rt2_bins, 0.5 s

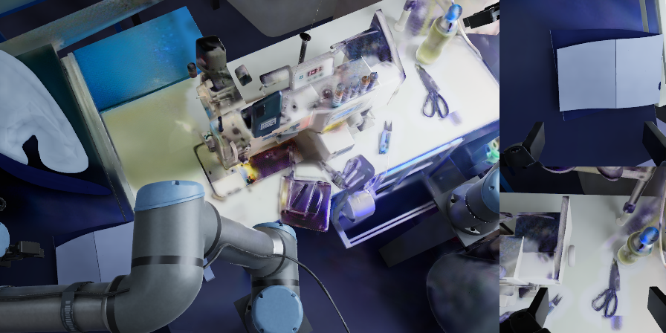R 371 -388 466, 49 1 -87, 2 -100 0, 87. L 389 818 212, -6 -24 -97, -25 -94 25, 88. Camera -11 406 1327, 31 -16 -94, -45 -89 0

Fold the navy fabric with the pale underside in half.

0 128 128 128 128 128 128 1 128 129 128 128 128 128 0
